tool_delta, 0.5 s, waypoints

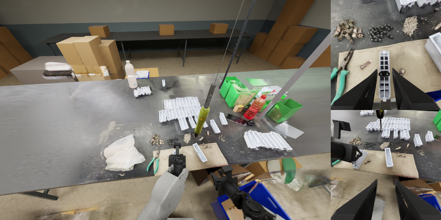R 267 659 184, -21 58 79, 97 0 25, 42. L 69 748 307, 1 80 61, 100 0 -2, 35. Base. Camera 804, 0 70 71, 100 0 0

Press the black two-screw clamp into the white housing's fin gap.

R501500500498500500501 L503496501500500500503 B500500500
